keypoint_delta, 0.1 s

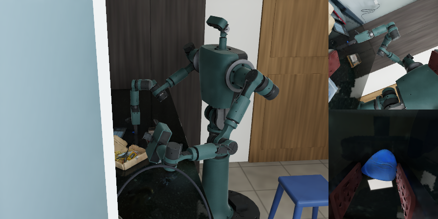R -165 819 1886, 0 100 0, -14 0 99, 31. L -54 629 1451, -27 -10 96, 39 -92 1, 85. Camera 831, 0 34 94, 100 0 0

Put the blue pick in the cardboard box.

R500495500500500505501500496 L500500500502496500498504500
